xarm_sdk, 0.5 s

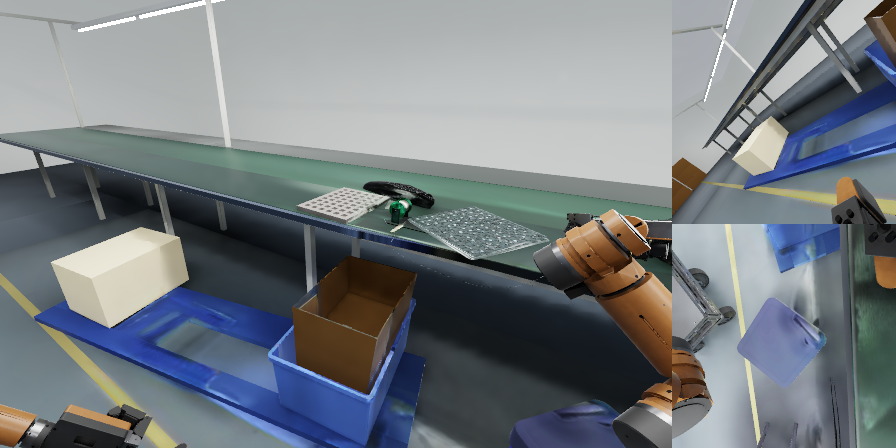R 728 -609 13, -8 11 -99, -14 98 12, 30, tips -94 -79 144, -90 -107 146, -66 -124 145, -36 -90 44, -19 -109 34. L 570 502 -292, 88 28 -38, 27 -96 -7, 151, tips -94 46 167, -183 207 115, -159 232 111, -37 90 42, -18 109 35. Base. Camera 82 1 420, 92 1 -40, 1 -100 -1
right.set_servo_cartesian([728.1, -609.3, 13.0, 172.9, -3.7, -171.6])
right.set_gripper_position(170)
right.move_thumb(-94.2, -78.9, 143.6)
right.move_index(-90.2, -106.7, 146.3)
right.move_middle(-66.5, -123.9, 144.7)
right.move_ring(-36.4, -89.7, 43.6)
right.move_little(-19.1, -109.0, 34.1)
left.set_servo_cartesian([570.4, 501.7, -291.7, -169.4, -67.1, 5.9])
left.set_gripper_position(850)
left.move_thumb(-94.1, 46.0, 166.9)
left.move_index(-183.1, 207.5, 115.0)
left.move_middle(-159.3, 231.5, 111.3)
left.move_ring(-37.0, 90.5, 42.3)
left.move_little(-18.1, 108.8, 35.3)
base.move(0.0, 0.0, 0.0)

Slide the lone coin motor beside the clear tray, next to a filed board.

right.set_servo_cartesian([740.0, -593.9, 12.9, 172.9, -3.7, -171.6])
right.set_gripper_position(165)
right.move_thumb(-94.4, -79.7, 142.7)
right.move_index(-90.2, -106.6, 146.1)
right.move_middle(-66.6, -124.2, 144.8)
right.move_ring(-36.3, -89.7, 44.0)
right.move_little(-19.2, -109.2, 34.5)
left.set_servo_cartesian([570.6, 501.7, -291.6, -169.4, -67.1, 5.9])
left.move_thumb(-94.1, 46.1, 166.9)
left.move_index(-182.8, 207.3, 115.4)
left.move_middle(-159.2, 231.4, 111.5)
left.move_ring(-37.3, 90.7, 41.8)
base.move(0.0, 0.0, -0.1)
